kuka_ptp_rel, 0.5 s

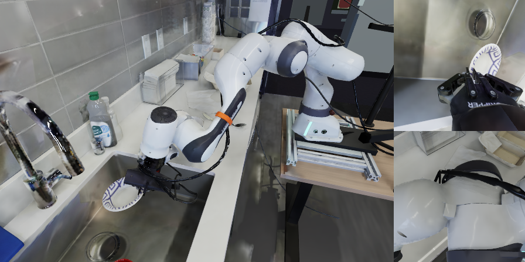R joints 48 63 0 -66 -19 142 134, 569 592 112, 31 6 -95, 91 29 31, 14. Camera 214 1039 742, 26 -78 -57, -95 -32 0

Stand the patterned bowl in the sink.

PTP_REL {A1 0.79, A2 6.43, A3 -0.52, A4 6.37, A5 0.43, A6 0.35, A7 0.48}
GRIP(0.0)
